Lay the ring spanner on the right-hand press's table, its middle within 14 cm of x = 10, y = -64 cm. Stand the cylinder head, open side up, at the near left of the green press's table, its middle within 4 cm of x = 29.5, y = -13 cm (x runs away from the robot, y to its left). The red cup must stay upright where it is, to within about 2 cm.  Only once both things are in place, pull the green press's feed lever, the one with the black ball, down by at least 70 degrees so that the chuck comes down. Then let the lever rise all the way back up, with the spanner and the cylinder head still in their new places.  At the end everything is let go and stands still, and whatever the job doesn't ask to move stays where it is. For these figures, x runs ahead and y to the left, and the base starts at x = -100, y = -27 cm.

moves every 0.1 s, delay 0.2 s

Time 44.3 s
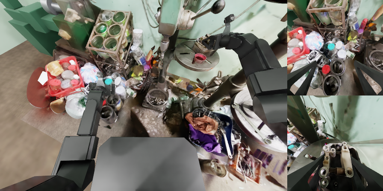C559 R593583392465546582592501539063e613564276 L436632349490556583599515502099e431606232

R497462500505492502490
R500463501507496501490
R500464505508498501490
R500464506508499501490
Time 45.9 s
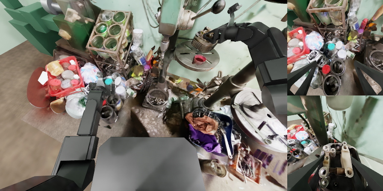C559 R589573391450543575583500555063e615556280 L436632349490556583599515502099e431606232

hold
R490499509500498501490
R479498519500496501490
R468503521499496501490
R456510515499494502490
R459518506498494501490
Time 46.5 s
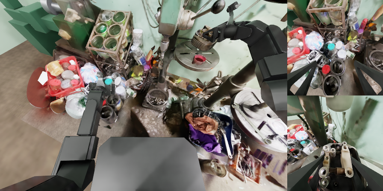C559 R587572395449542575582499557063e613554283 L436632349490556583599515502099e431606232

R466524496497496500490
R470521489498496500490
R473518486499496500490
R473511486499496501490
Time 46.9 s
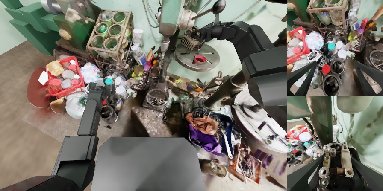C559 R573577396444542571578499562063e607556287 L436632349490556583599515502099e431606232

R474503488500497501490
R474498490501497502490
R477498491501497502490
R479501492500497501490
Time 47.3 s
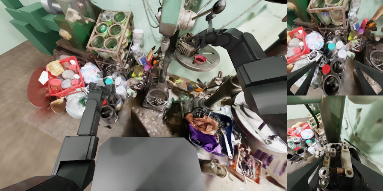C559 R568581392443543570577500563063e607562284 L436632349490556583599515502099e431606232

R482504493
R485503495
R487505496
R488507496
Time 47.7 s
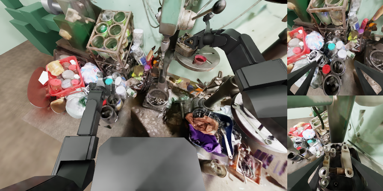C559 R564580390442543569576499565063e607564282 L436632349490556583599515502099e431606232

R489509496
R489510496
R490507497
R490504498
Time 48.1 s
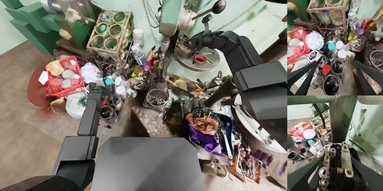C559 R563582389442543569576499565063e607565281 L436632349490556583599515502099e431606232

R490503499
R490504499
R490504499
R492504499
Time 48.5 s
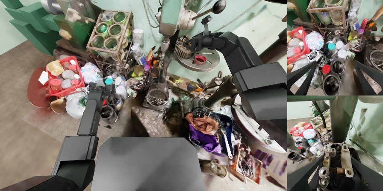C559 R563582388442543569576499565063e607566281 L436632349490556583599515502099e431606232

R496503499
R499503499
R499503499
R499503499
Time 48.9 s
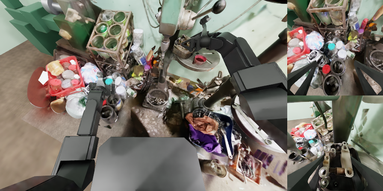C559 R561582389441542569576500565063e606566281 L436632349490556583599515502099e431606232

R499503499
R499503499
R499503499
R499502499
R499503499
R499502499
R500502499
R500502499
R500502499500500500522
R499502499500500500522
R500503499499500500520
R504509499
R506510500
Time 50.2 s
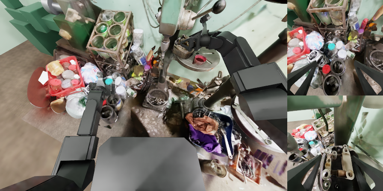C559 R560580389440540569575499566081e606567281 L436632349490556583599515502099e431606232

R505508500
R505507500
R511500492
R516493484
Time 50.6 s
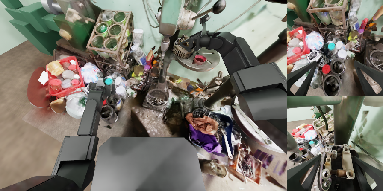C559 R560582389440541569575500566083e606567280 L436632349490556583599515502099e431606232

R523489478502502500500
R526486477503504500500
R523484474504506501500
R521482472506509502500
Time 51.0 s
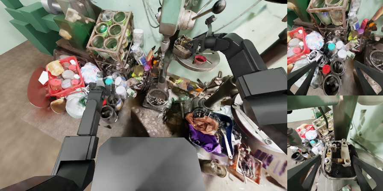C559 R567580382442541570577502563083e610570274 L436632349490556583599515502099e431606232

R518483472506508502500
R514481470506507502460
R513476470507508502460
R511474467507508501460
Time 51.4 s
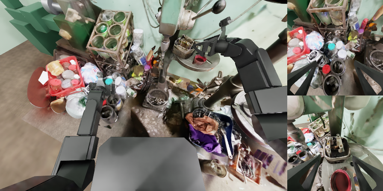C559 R575576374450536579585502553076e615574262 L436632349490556583599515502099e431606232

R502470461506508501476
R493462455507508501492
R482457451509506500500
R478456452509505500500
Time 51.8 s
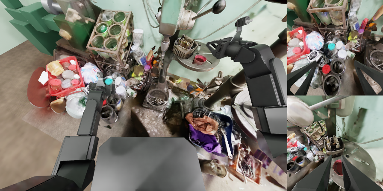C559 R579568361461530587592503540025e617580249 L436632349490556583599515502099e431606232

R476457453509505502500
R476458453509505502500
R476458453508506501500
R476455455509506501500
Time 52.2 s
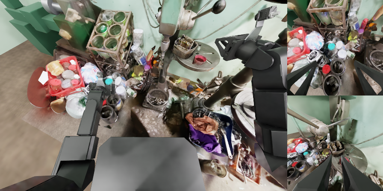C559 R574553343473522594596501527025e613586241 L436632349490556583599515502099e431606232

R470449466510505502500
R467447476509506502500
R461441492510504502500e457501569
R460443500510503501500e453492573
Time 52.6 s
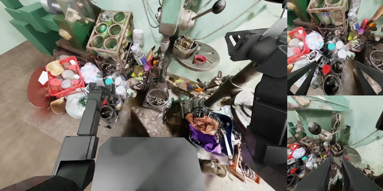C559 R567537331488516598599500512025e604590248 L437632349490556583599515502099e431606232

R466453506508503502500
R471461506506502501500
R483479504503501501500
R491492503
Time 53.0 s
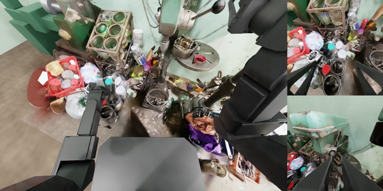C559 R556520332494506600600500506025e591588269 L436632349490556583599515502099e431606232

R498502501
R499503501
R500502501
R500502501
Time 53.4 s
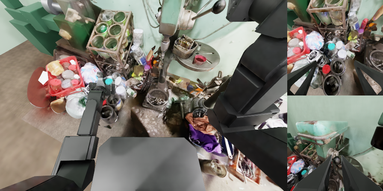C559 R553516332494503600600501506025e586586275 L436632349490556583599515502099e431606232

hold
hold
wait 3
R500501515495500499484
R500503530489501498484
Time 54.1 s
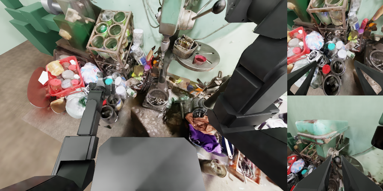C559 R553516332494504600600501506025e586585276 L436632349490556583599515502099e431606232

R500498526492501499494
R499495524
R499503527
R498515521500499499500
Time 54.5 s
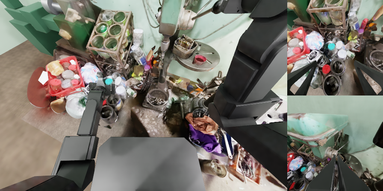C559 R554517341497513599600500503006e586582280 L436632349490556583599515502099e431606232

R497523509501499498500e506512482
R494532493504499497500e508522467
R492537485507499494500
R491547485506499493500
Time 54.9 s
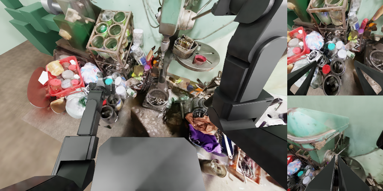C559 R553520346496506600600499504006e587585275 L436632349490556583599515502099e431606232

R493550489504499494500
R496551495504499494500
R498550499505500493500
R500551504504500493500
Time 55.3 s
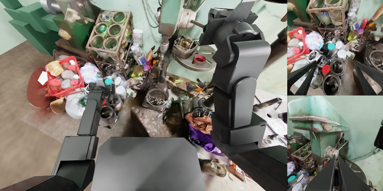C559 R550531340495488599600491504007e590595257 L436632349490556583599515502099e431606232

R502550508505500493500
R503536509500501495500
R504533511499501496500
R504522509506500496500
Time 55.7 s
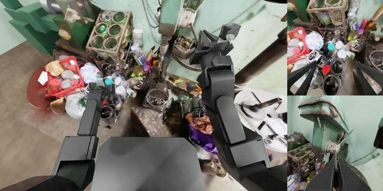C559 R550546339493476597598483503007e593599242 L436632349490556583599515502099e431606232

R505529509503500496500
R505525508499501497500
R505518508499501497500
R504513507502500498500
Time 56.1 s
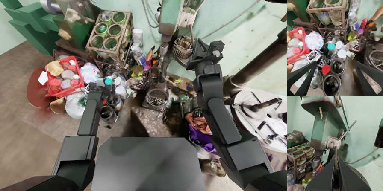C559 R551554342492469595598478501007e594599238 L436632349490556583599515502099e431606232

R505515508501501498500
R505515508500501498500
R505513506500500498500
R504512506501500498500
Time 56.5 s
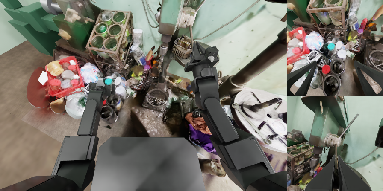C559 R551557343491465593597476500007e594599238 L436632349490556583599515502099e431606232

R505512506e499500498
R505512506500501498500
R504508504
R505506503
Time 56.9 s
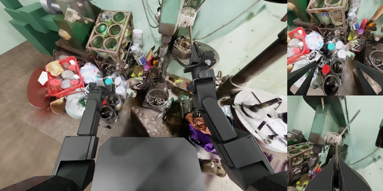C559 R552559345489462592597474500007e594599237 L436632349490556583599515502099e431606232

R504504502
R504504502
R504504502
R504504502
R504503502
R503501501
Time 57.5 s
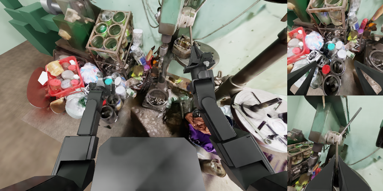C559 R552561345489462592596473500007e594599237 L436632349490556583599515502099e431606232

hold
hold
hold
R498491497497500502500
R496483493493500504500
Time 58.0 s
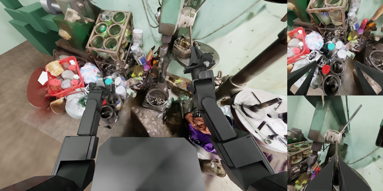C559 R553561345490463592596473500007e594599237 L436632349490556583599515502099e431606232

R492465486493499506500
R489451482493499507500
R490441485493499508500
R491433489494498508500
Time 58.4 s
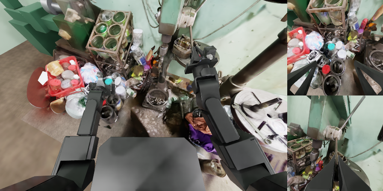C559 R553560344494480598597477501007e593599239 L436632349490556583599515502099e431606232

R495431495494498508500
R498433499494499508500
R501437506495500508500
R502442511494500508500
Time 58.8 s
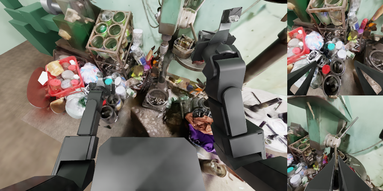C559 R551543342495500600599488505007e590596253 L436632349490556583599515502099e431606232

R504453514494500506500
R505460517495500505500
R504471508497500503500
R501475498
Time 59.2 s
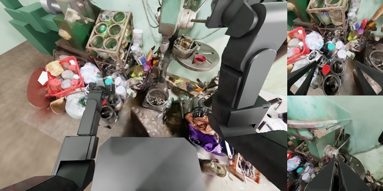C559 R553525347496513599600498505007e587587274 L436632349490556583599515502099e431606232

R499482481505499501540
R499483471509499501540
R499486468510498500539
R500490472508499500520
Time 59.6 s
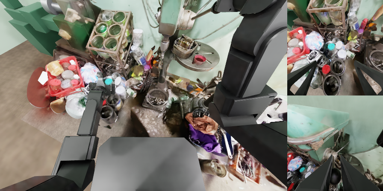C559 R554519346496515599600500504031e587582280 L436632349490556583599515502099e431606232

R501491476507500500508
R501491479507500500500
R501492481506499500500
R501492484505500499500e510498496
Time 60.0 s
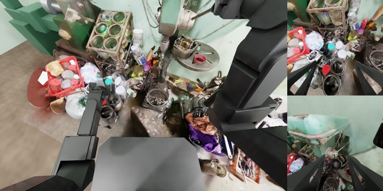C559 R553518338495508600600501505059e587585276 L436632349490556583599515502099e431606232

R502491485505500499500e510497497
R499492486505499498500
R496494485504498499500
R497494485504499499500
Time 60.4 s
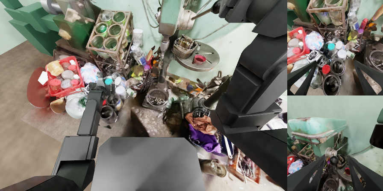C559 R555518334496505600600502504059e589586274 L436632349490556583599515502099e431606232

R497493488504499499500
R497494491503499499500
R497495493503498499500
R497494494503498499500
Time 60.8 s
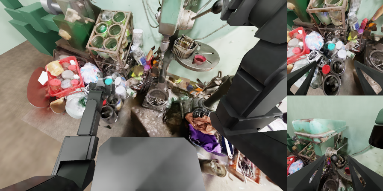C559 R555517332496503600600501504059e589587273 L436632349490556583599515502099e431606232

R497495494
R497494494
R497495495
R498496497
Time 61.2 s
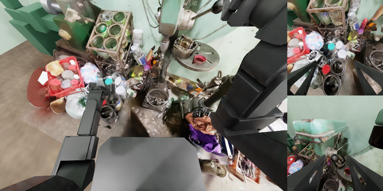C559 R555517331496502600600501504059e589587272 L436632349490556583599515502099e431606232

R499497498
hold
hold
hold
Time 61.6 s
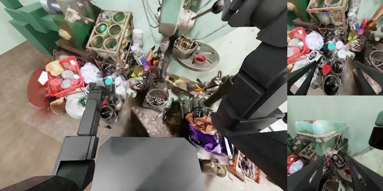C559 R555517330495501600600500505059e590586272 L436632349490556583599515502099e431606232

hold
hold
hold
hold
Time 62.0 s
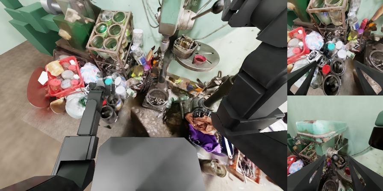C559 R555517330495501600600500505059e590586272 L436632349490556583599515502099e431606232

hold
hold
hold
hold
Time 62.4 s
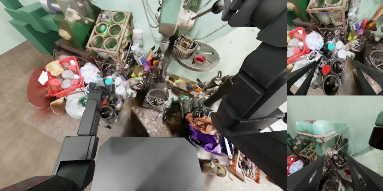C559 R555517330495501600600500505059e590586272 L436632349490556583599515502099e431606232

hold
hold
hold
hold
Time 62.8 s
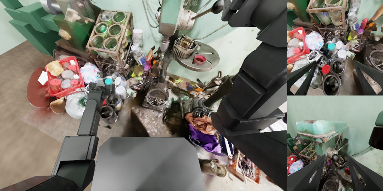C559 R555517330495501600600500505059e590586272 L436632349490556583599515502099e431606232

done
